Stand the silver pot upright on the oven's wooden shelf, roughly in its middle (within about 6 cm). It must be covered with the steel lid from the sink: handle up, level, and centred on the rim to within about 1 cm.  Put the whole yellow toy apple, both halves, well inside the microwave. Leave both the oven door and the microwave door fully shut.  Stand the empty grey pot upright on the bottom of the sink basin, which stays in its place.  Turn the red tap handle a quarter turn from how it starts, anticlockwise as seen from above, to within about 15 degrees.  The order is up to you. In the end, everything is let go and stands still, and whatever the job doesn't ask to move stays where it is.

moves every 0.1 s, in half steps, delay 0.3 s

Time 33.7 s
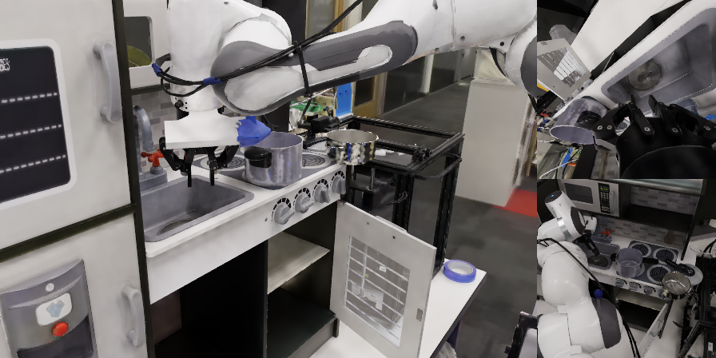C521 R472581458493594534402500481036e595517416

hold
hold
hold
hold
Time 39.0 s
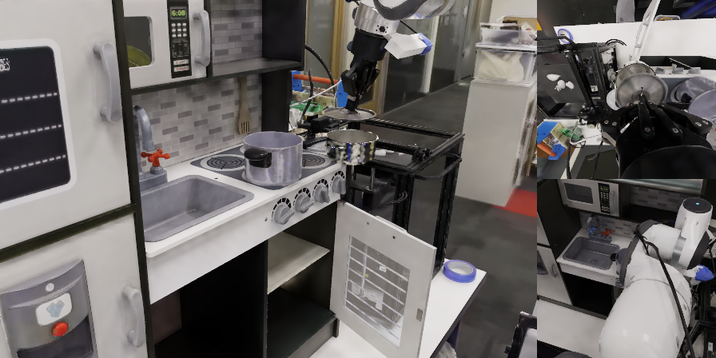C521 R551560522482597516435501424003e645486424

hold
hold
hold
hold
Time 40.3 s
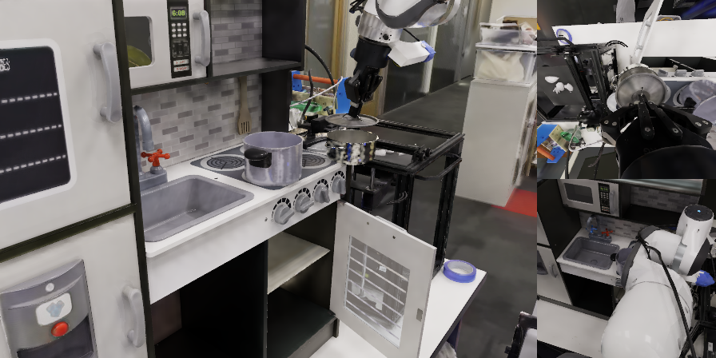C521 R552565522482597516435500424003e645486423

R500514500
R498510501500498500525
R499510502500498500525
R500508500500500500523
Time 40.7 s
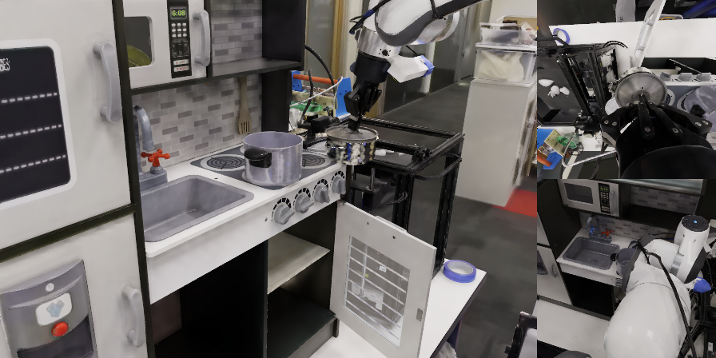C521 R553571521481597516435500424003e645486424

R499502502500500500514
hold
hold
hold
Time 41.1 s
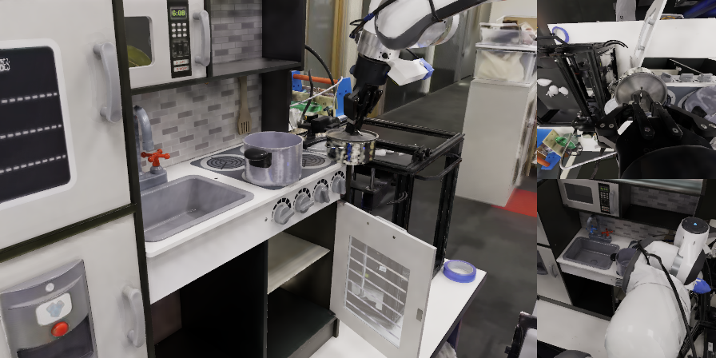C521 R552573522481597516436500423025e644486424

R499490502
R499480502
R495464497500502500500
R490456489500504500500
R469462469501512498500
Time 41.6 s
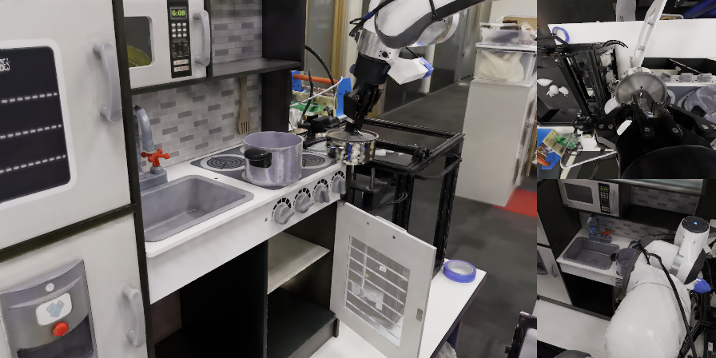C521 R552571522481597516436500423028e645486424

R452474454501518498500
R426486433502524499500
R418488427502530501500
R413488423502532499500
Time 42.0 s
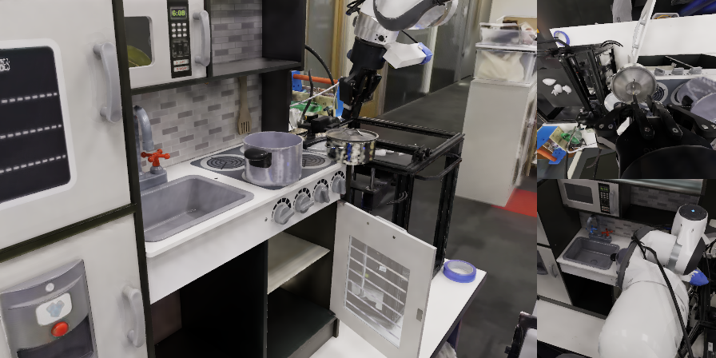C521 R548563518482597516431499427028e645486423

R416486426502530499500
R432488443502526499500
R446490455501520498500
R467494475501514498500
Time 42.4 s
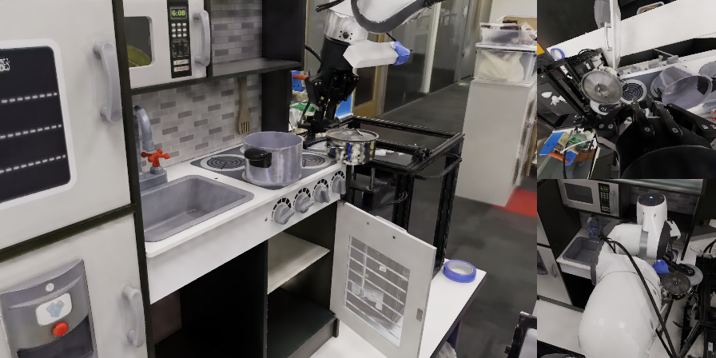C521 R531561502485597521418500443028e640487421

R477496484502508501500
R491498494
hold
hold
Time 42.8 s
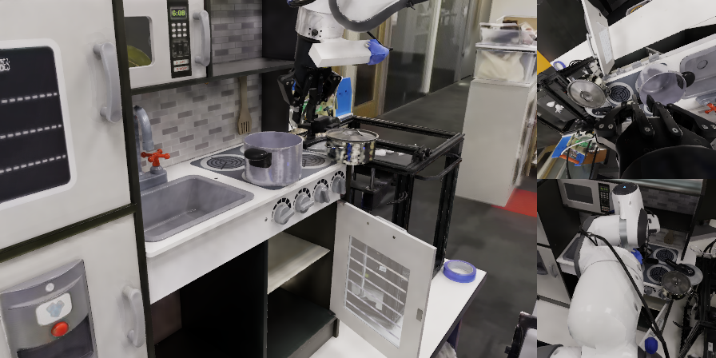C521 R521559493489597523411500454028e634489421

hold
R501514504
R498528508
R495548511
R490558516
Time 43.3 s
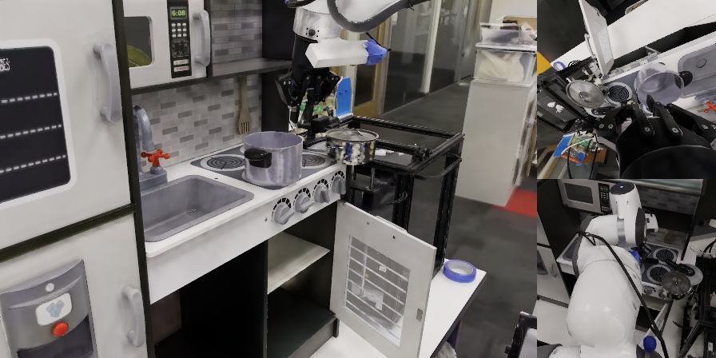C521 R520559492488597523411500455028e634489421

R493550513500500500494
R493536511500500500494
R497514503500500500473
R498506501500500500478
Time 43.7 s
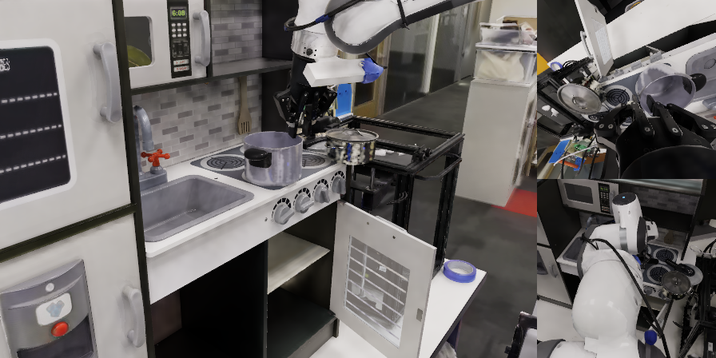C521 R519569494489597523411500455027e632490422

R499502502500500500481
R499500502500500500491
R499500502500500500495
R499500502500500500495
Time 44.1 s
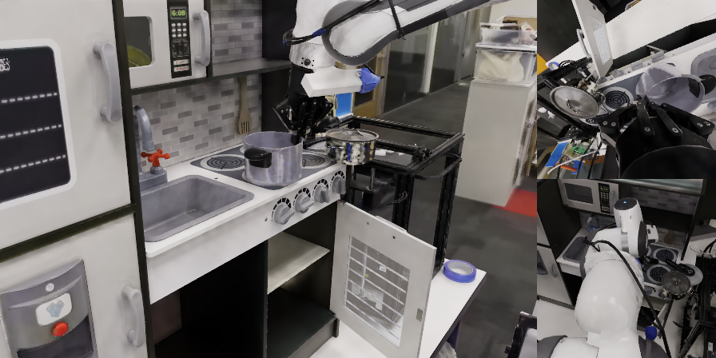C521 R519572495489597523411500455007e631490423

R496490499500500500495
R495480497
R479476484500496500495
R464480472500494500495
R436492452500490500496
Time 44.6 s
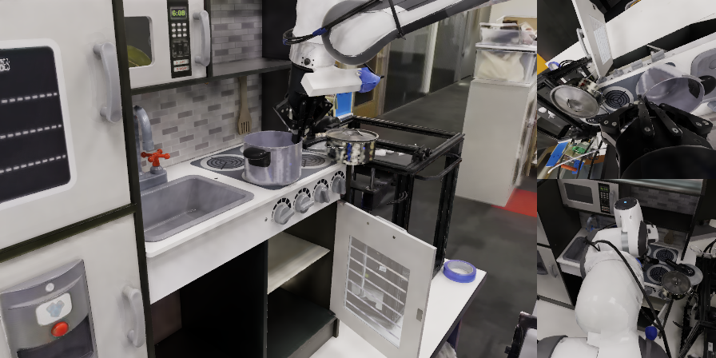C521 R519571495488597523411500455004e630491423

R420498444501486498496
R402500431501482498496
R395496427500482500496
R391502426500484500495
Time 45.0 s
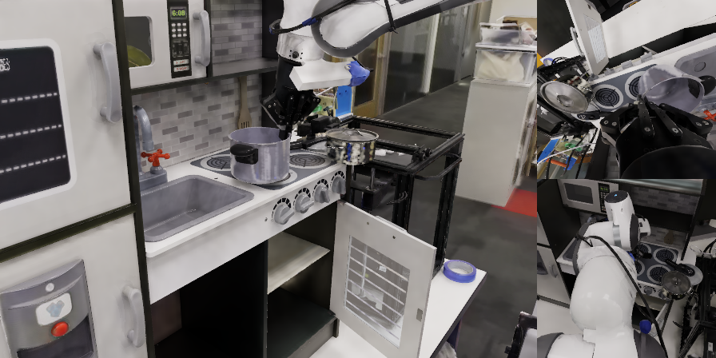C521 R510568488487597523414500449004e626492423

R391510428501484498496
R399534436501490498496
R409550445
R439562465
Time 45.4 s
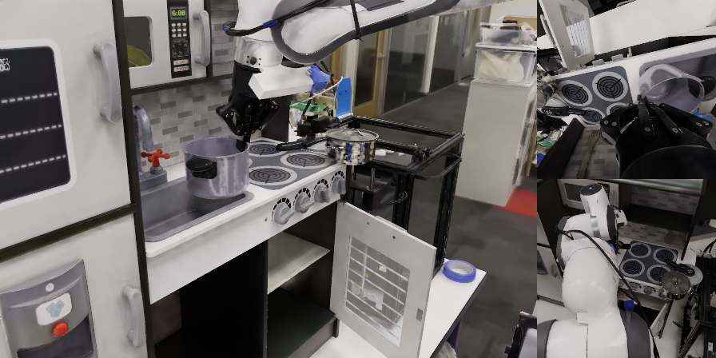C521 R488569473484597521421500438004e614500423

R458562479
R481552495
R490544499
R496528499
